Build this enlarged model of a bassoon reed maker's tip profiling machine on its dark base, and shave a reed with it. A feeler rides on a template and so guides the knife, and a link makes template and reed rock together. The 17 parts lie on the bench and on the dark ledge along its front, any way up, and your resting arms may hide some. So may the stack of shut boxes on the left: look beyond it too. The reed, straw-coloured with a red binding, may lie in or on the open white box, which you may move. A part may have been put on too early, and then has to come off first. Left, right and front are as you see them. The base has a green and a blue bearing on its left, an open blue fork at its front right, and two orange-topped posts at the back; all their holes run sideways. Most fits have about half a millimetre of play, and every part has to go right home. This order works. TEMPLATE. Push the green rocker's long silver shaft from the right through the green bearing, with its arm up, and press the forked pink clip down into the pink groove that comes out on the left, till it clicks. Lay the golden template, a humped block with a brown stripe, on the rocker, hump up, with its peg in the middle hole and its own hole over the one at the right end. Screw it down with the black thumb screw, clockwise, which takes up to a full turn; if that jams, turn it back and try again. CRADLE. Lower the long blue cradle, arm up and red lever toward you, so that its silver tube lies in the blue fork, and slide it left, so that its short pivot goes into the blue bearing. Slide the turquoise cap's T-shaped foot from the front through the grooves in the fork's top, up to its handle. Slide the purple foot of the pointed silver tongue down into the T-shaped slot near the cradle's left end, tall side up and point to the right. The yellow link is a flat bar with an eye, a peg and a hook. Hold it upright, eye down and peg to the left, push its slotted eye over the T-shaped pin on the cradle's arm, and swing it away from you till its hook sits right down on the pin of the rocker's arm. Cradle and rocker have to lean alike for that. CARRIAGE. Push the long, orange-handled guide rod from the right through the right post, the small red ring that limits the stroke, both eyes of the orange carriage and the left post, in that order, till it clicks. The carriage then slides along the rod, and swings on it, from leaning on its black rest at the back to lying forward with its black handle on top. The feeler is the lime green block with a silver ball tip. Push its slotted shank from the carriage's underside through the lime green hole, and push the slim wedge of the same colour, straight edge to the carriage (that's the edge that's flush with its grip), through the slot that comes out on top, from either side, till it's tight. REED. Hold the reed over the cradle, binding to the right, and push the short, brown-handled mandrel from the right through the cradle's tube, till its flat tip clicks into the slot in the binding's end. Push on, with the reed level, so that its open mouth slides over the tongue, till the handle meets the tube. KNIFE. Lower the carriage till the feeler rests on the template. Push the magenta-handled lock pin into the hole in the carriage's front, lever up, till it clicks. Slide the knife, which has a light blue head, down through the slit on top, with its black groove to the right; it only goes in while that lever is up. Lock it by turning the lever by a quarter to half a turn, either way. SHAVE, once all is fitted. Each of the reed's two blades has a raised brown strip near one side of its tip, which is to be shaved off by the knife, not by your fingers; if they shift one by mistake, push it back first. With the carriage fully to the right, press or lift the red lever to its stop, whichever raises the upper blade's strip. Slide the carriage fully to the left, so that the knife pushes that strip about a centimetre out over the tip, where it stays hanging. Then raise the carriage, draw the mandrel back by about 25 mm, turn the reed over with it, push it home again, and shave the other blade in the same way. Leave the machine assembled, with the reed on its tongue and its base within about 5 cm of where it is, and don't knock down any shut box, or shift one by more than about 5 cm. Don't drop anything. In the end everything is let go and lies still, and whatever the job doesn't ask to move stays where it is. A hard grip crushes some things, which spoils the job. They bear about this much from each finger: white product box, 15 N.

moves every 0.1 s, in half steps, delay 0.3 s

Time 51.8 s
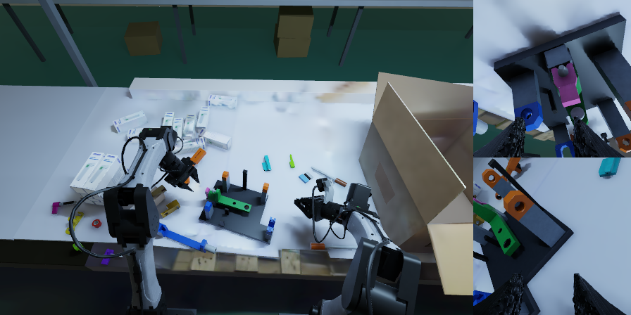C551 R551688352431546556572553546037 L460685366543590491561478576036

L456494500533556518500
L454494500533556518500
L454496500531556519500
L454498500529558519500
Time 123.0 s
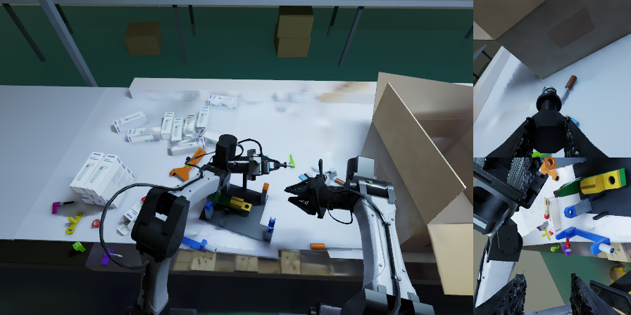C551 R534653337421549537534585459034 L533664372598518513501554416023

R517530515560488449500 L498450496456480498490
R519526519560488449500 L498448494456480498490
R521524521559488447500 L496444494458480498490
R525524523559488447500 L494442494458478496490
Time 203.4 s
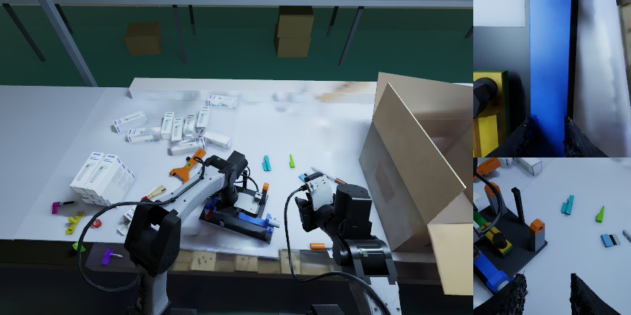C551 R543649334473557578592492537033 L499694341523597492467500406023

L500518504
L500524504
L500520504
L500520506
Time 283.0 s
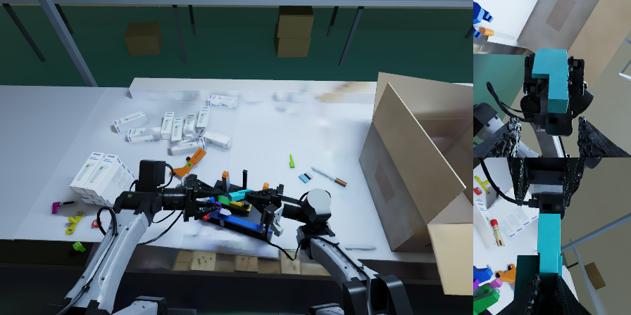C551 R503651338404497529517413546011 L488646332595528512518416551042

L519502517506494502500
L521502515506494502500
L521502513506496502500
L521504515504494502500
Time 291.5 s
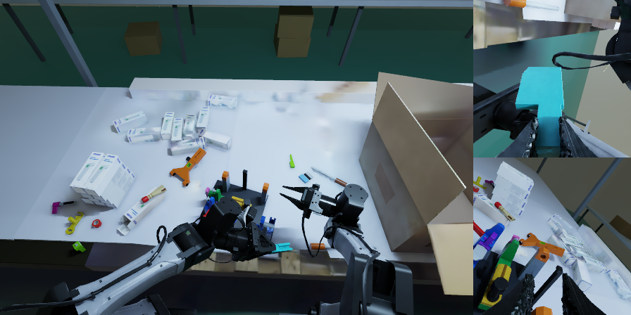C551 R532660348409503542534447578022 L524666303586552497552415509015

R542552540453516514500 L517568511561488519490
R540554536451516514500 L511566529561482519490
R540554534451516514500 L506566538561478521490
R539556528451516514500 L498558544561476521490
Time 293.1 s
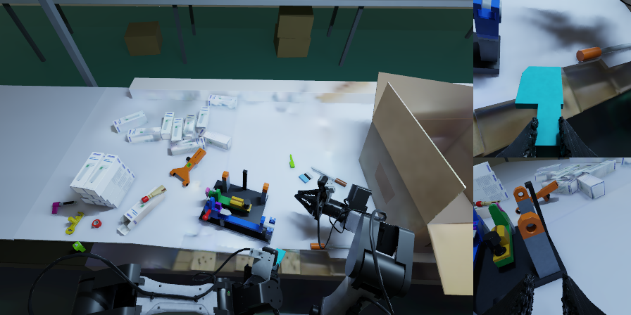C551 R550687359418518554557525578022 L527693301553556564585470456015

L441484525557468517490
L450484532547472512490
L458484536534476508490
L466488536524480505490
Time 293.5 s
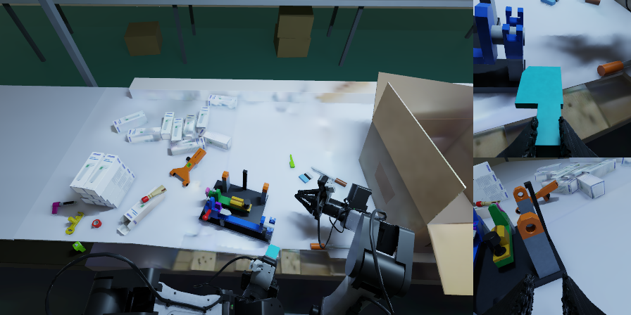C551 R551687359418518554557525578022 L523693302543541580590489457015

L472492533518482503490
L472500533514484503490
L471504529510486504490
L471504525508488502490
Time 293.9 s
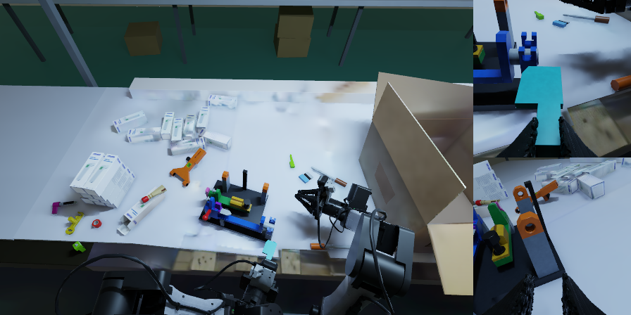C551 R551687359417518554556524579022 L522690304538531587592497461015

L471506521508488504490
L471510519506488504490
L471512519506488504490
L471512519506488504490
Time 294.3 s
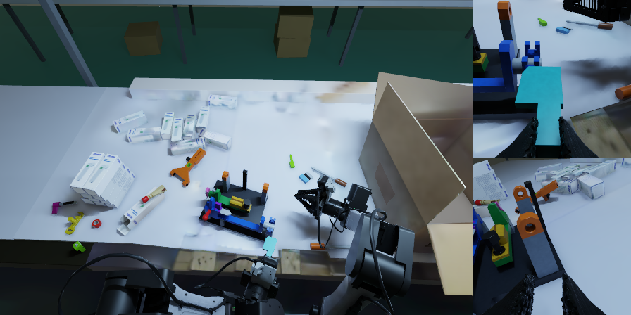C551 R551687359418518554556524579022 L522689306537529588592498462015

L473512519506488504490
L473512519506490504490
L473510519506490504490
L473510519504490504490
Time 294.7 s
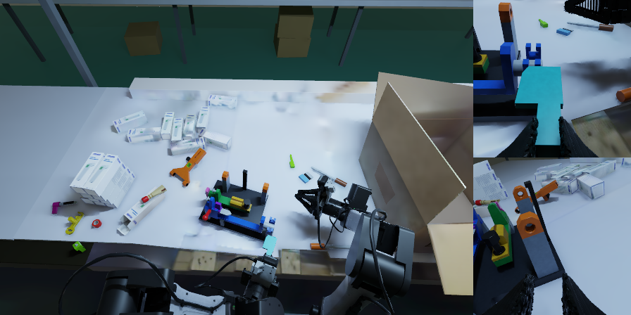C551 R551687359418518554557524579022 L522689306537528589593498462015

L473514515504490506490
L473514515504490506490
L473514513504492506490
L473514513504490506490
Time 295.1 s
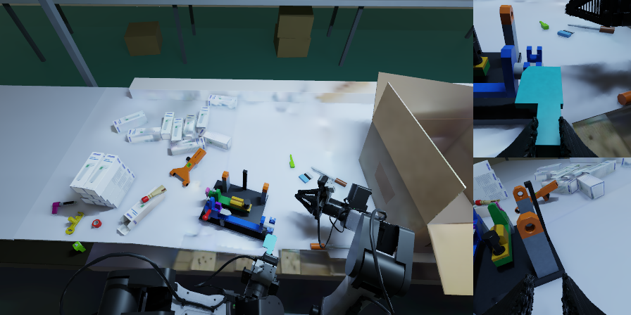C551 R551687359418518554557524579022 L523689307536528589593498463015

L477512511504492504490
L482506507504492502490
L488500507
L494496504
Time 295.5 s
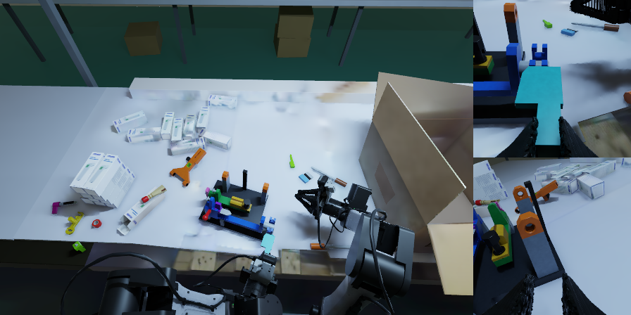C551 R551687359418518554557524579022 L521690308535528590593500464015

L496498502
hold
hold
hold
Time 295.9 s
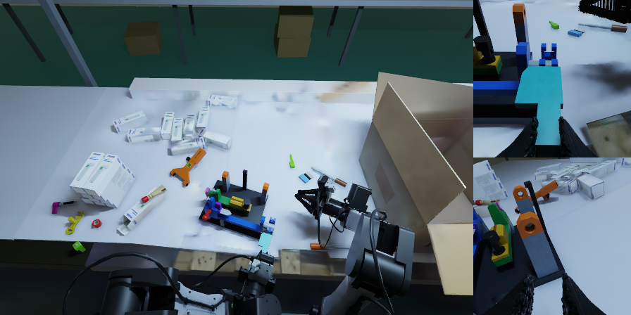C551 R551687359418518554557524579022 L519690309532527591594501467015

hold
L498502492496502500490
L495502486
L493504484494502502490
L495500488
L500496492
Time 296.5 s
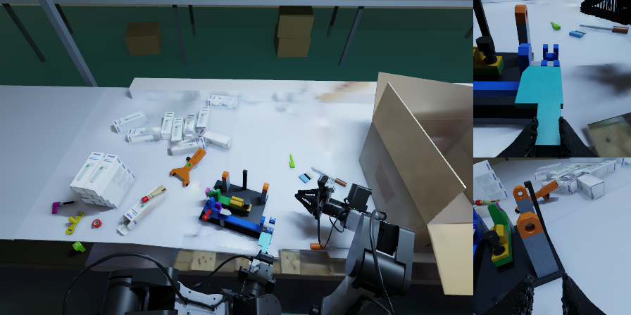C551 R551687359418518554557524579022 L519690309531527591595501467015

L502490496
L506488498
L506488500
L508488502
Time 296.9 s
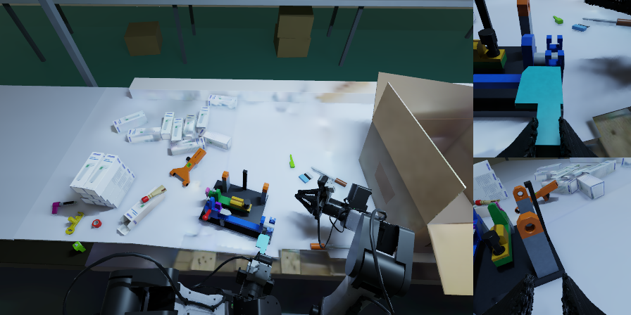C551 R551687359418518554557524579022 L518692309530529591595502468015

L510488502
L510486504
L512486501
L512486499498504496490
L514486499498506496490
L514486497498506496490
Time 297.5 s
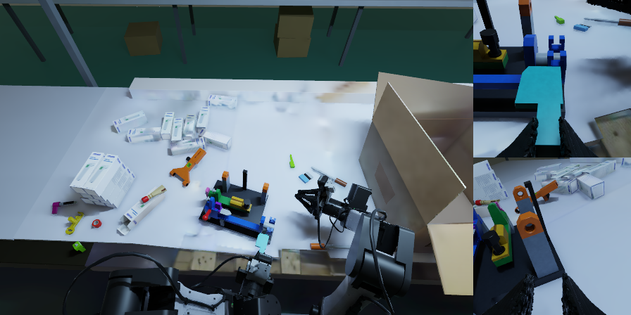C551 R551687359418518554557524579022 L517692309529529591595503469015

L514486497498506496490
L514488497498504494490
L512486497498504494490
L510486500500502494490
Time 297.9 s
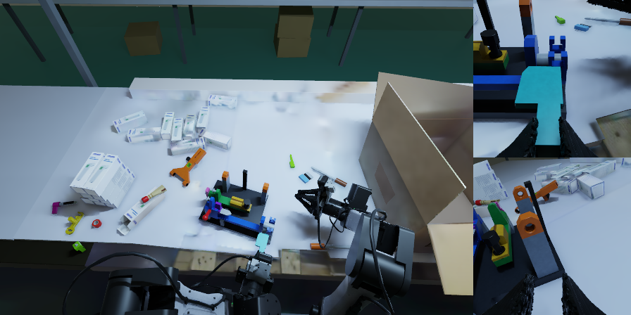C551 R551687359418518554557524579022 L517692310529529591595504468015

L508488500
L506492500
L504496500
hold
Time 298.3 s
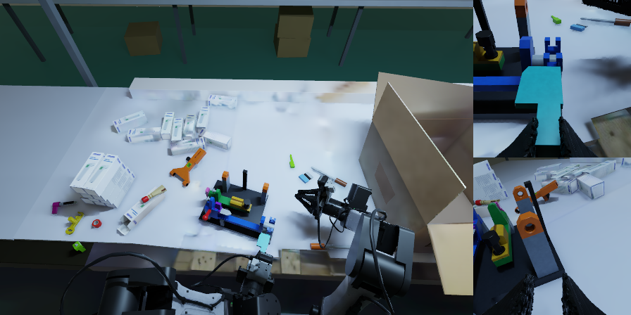C551 R551687359418518554557524579022 L518691309531529590594502467015

hold
hold
hold
L500502502
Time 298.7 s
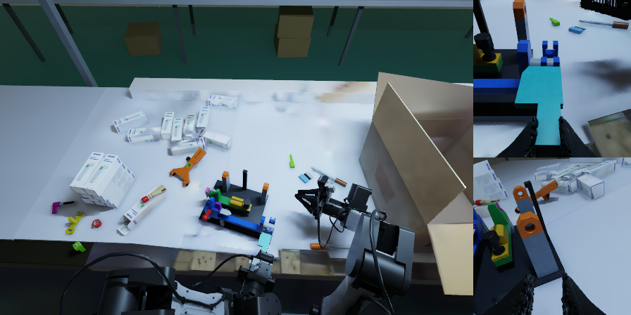C551 R551687359418518554557524579022 L519691309532529590594501466015

L500502504
L502502506
L502502508
L502504508
L504506506
L502508504
L502508502
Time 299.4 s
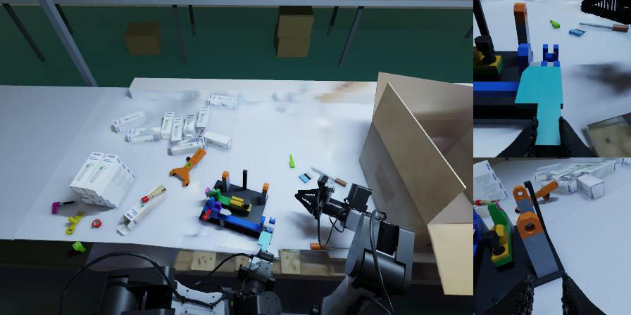C551 R551687359418518554557524579022 L519690310532528591594500467015

L502510502
L500510502
L500510502
L500510500
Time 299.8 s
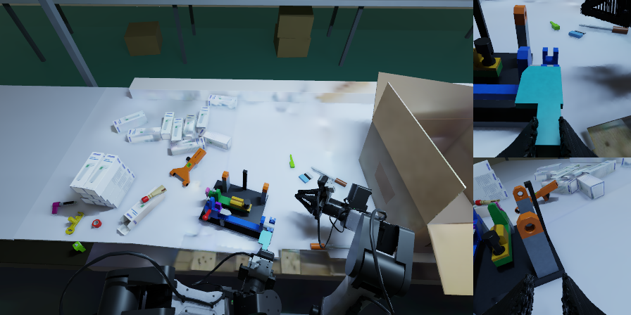C551 R551687359418518554557524579022 L520689311532528591594500467015

L500510500
L500508500
L500506500
hold
hold
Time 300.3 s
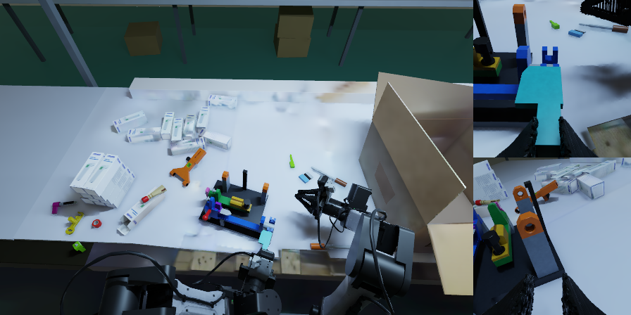C551 R551687359418518554557524579022 L520690311532528590594500467015

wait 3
L500500502
L502500504
L502500504
L502498504
L504498504
L504496504
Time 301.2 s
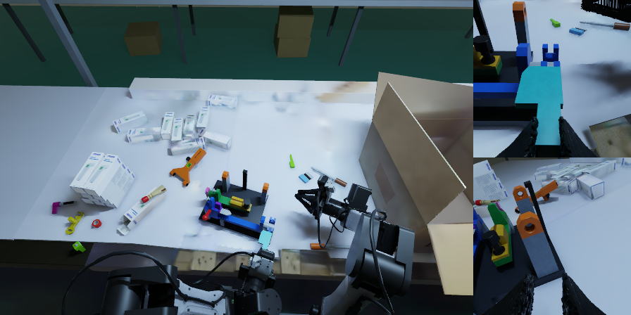C551 R551687359418518554557524579022 L520691311531529590594501467015

L504496504
L504496504
L504496504
L504496504
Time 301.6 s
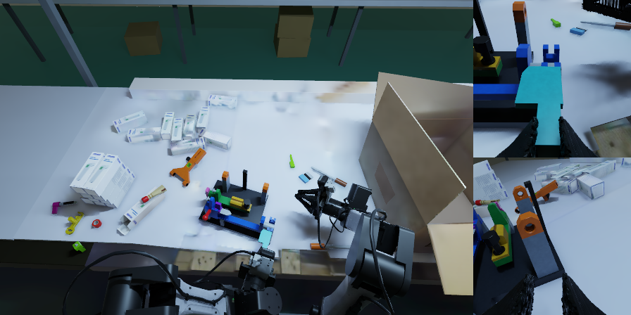C551 R551687359418518554557524579022 L520691312531529591594502467015

L504498506
L504498506
L504498508
L502498504
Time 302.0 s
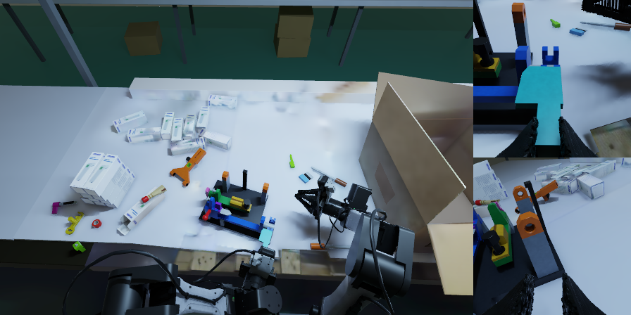C551 R551687359418518554557524579022 L520690313531529590594501467015

L502498502
hold
hold
hold
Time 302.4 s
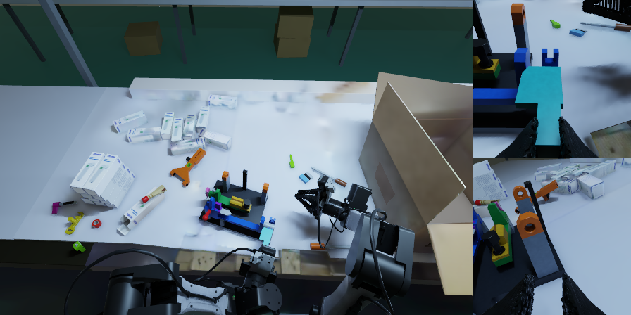C551 R551687359418518554557524579022 L520690314532529590594501467015

hold
L502498506
L504498510
L507498514
L507498516
L507498516
L507496516
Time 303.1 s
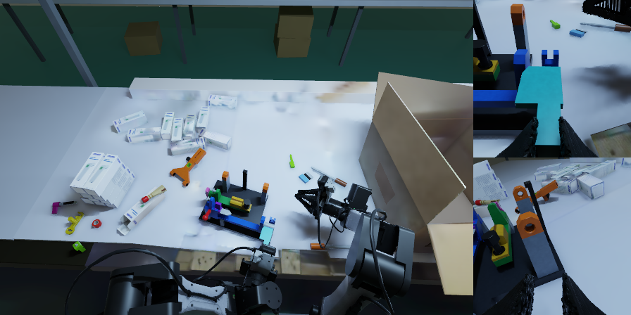C551 R551687359418518554557524579022 L521690315532529590594501467015

L507496514
L507496514
L507498516
L507496516
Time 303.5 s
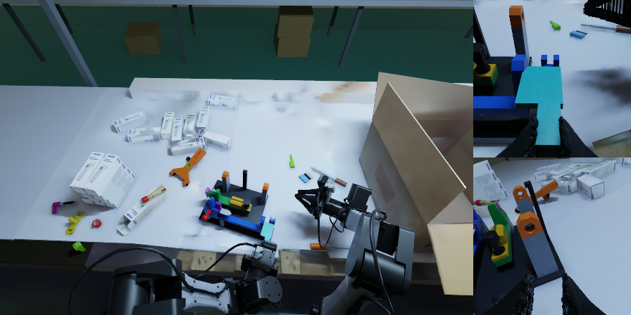C551 R551687359418518554557524579022 L522690317532529590594501467015

L507496516
L507496516
L507496516502500496490
L507496516
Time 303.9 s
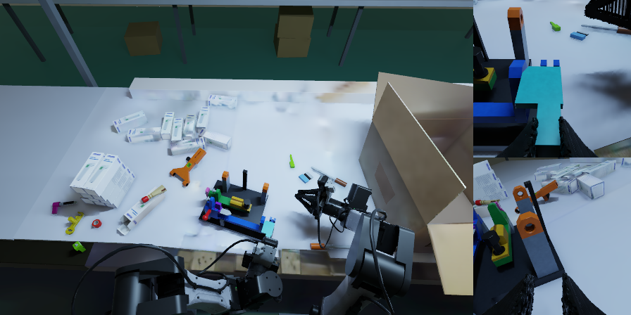C551 R551687359418518554557524579022 L523690319532529590594501467015

L507494516
L507494518
L505494512
L504494506
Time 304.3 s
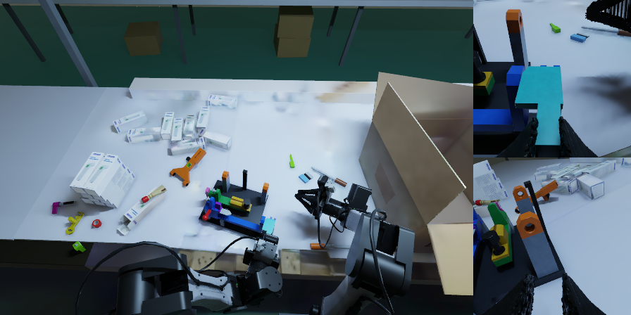C551 R551687359418518554557524579022 L523690322532529590594501467015

L502494504
L502494504
L502494504
L502494504
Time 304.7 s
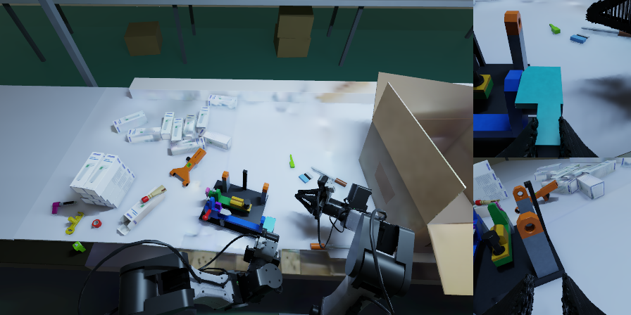C551 R551687359418518554557524579022 L524690323532529590594501466015

L502494504
L502494504
L502494504
L502494504
L502494504
L502494504
L502494504
L502496504
L502496502
L502496502500500498521
L502496502500500498521
L502496502500500498516
L500504496
L500508494
L498508494
L493504480
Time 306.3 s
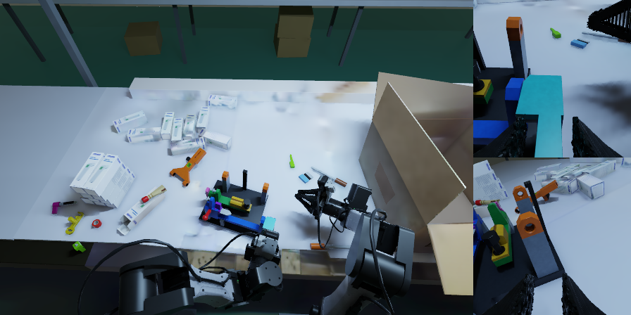C551 R551687359418518554557524579022 L524689324532528591595499467034

L489502471
L484500467
L476498469
L469492477500494502500
L469492479500492502500
L469494479500492502500
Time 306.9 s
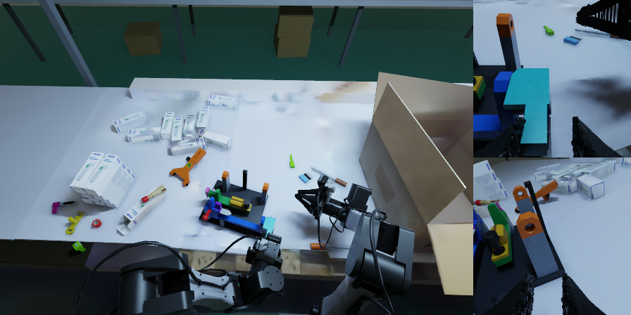C551 R551687359418518554557524579022 L526689321534528590593500464034

L469496479500492502500
L469496479500494502500
L471496485500494502500
L472498491500494502500
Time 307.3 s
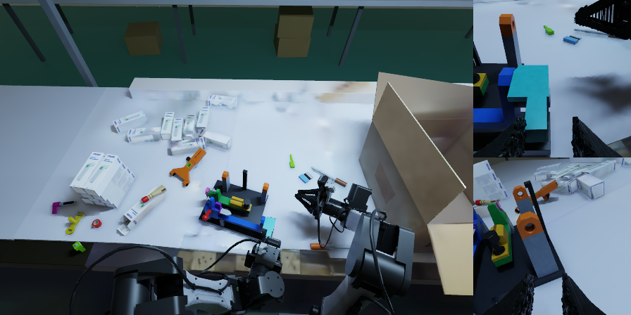C551 R551687359418518554557524579022 L525688318534528590594499465034

L472500497500492504500
L472500497502492504500
L472498497502492502500
L474496497502494502500
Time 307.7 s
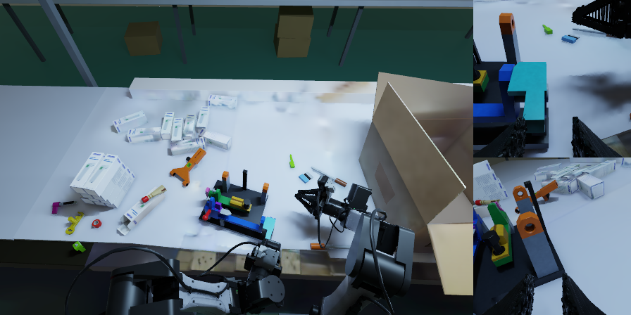C551 R551687359418518554557524579022 L525688316535529589593499464034

L478498499
L486498499
L494502500
L498502498
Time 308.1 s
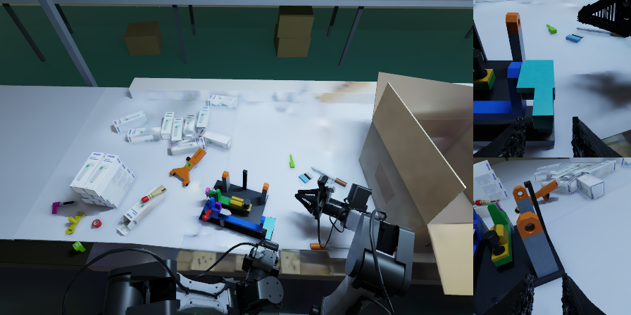C551 R551687359418518554557524579022 L522688316533528590594500466034

L500502500
hold
hold
hold
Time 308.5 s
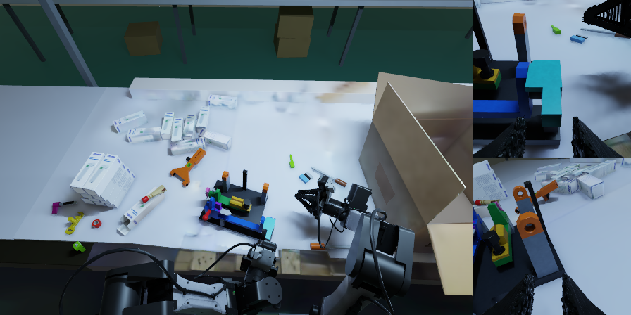C551 R551687359418518554557524579022 L521687316531528591594501467034

hold
L502506500500500500483
L502514500500500500483
L502520500500502500473
L504524500502502498481
L508522500502502500495
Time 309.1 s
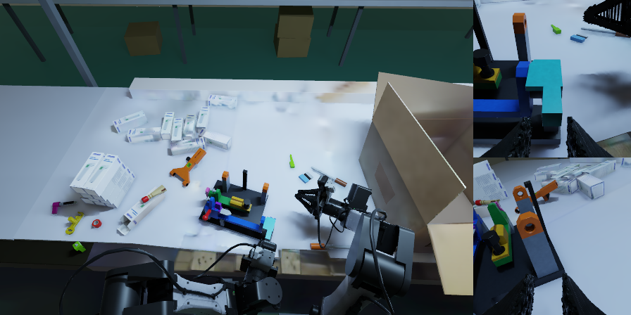C551 R551687359418518554557524579022 L521688316531528591594501467023

L510516500
L510506504
L510506506
L510508508
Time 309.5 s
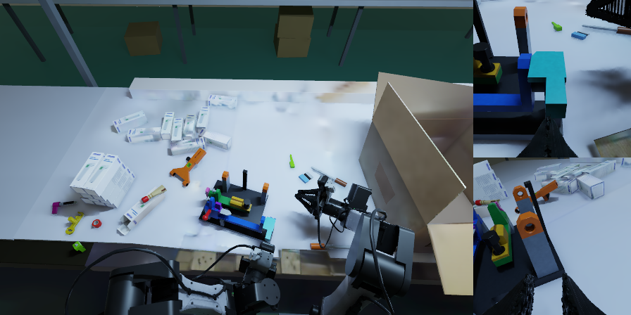C551 R551687359418518554557524579022 L520690316531528591594500467000

L510510508
L510510510
L511508511
L513508513
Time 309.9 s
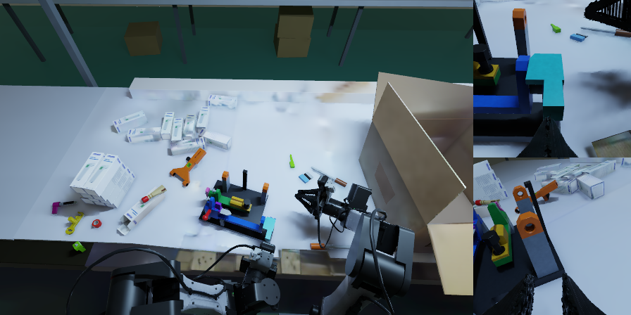C551 R551687359418518554557524579022 L521690316532527591594500467000

L515508513
L515508511
L515506511500502498500
L516502509
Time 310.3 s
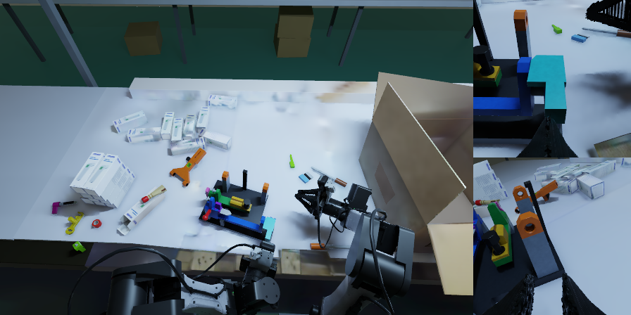C551 R551687359418518554557524579022 L520690317531527591595500468000

L516502509
L516502509
L516502509
L516502507
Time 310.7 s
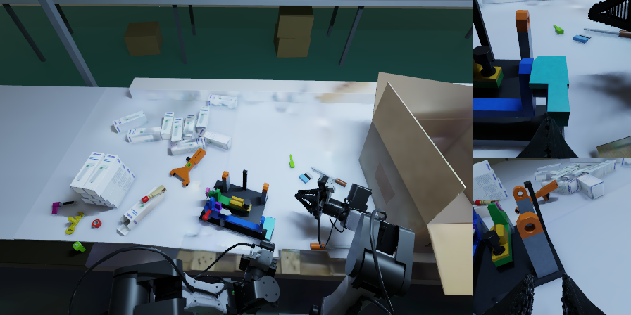C551 R551687359418518554557524579022 L520690317531527591595500468000

L516502507
L516502507
L516502505
L516500503
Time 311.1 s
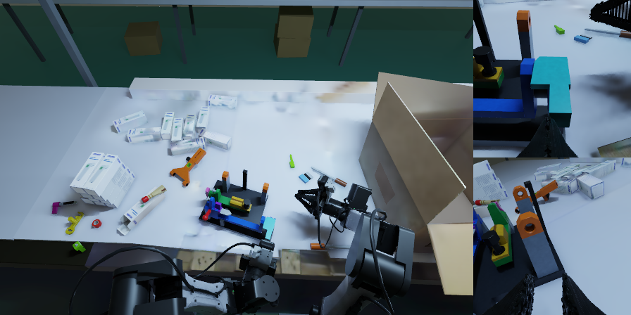C551 R551687359418518554557524579022 L520690318530527591595500469000

L512496501
L506496500
L504496500
L504496500
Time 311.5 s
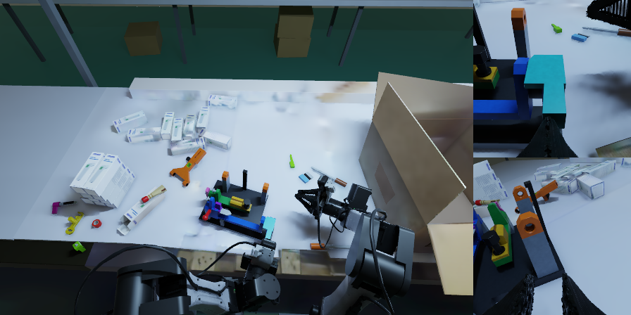C551 R551687359418518554557524579022 L522691318531527591594501467000

L504496500
L504496500
L504496500
L504496500
L504496500
L504496500
L504496500
L504496500
L504496500
L502498494
L499500488
L497500484
L493502482
L487506479498500502500
L481510477
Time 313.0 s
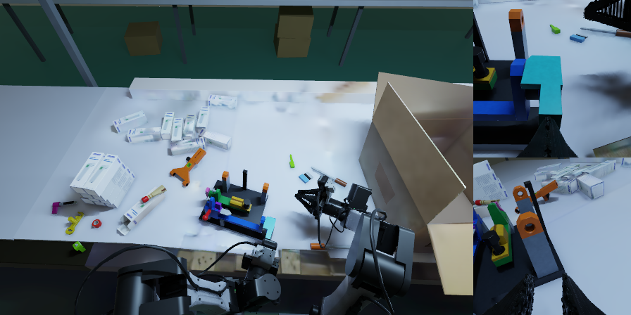C551 R551687359418518554557524579022 L522690318532527591594500467000

L477510483500496506500
L475510489500496508500
L472510493500494508500
L472510495500494508500
